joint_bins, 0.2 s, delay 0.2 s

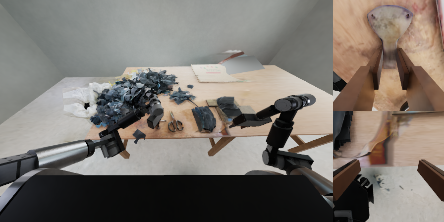R joints 133 -64 -86 -115 37 141 15, 479 -478 102, 24 1 -97, -2 -100 -2, 74. L joints -128 -107 150 -84 -28 115 -132, 537 78 15, 0 0 -100, 88 -48 0, 17. Torso joints 508. Base. Camera 135 1 656, 67 0 -75, 0 -100 0

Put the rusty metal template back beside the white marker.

128 128 128 128 128 128 128 255 128 128 129 127 129 128 127 110 128 128 128 128
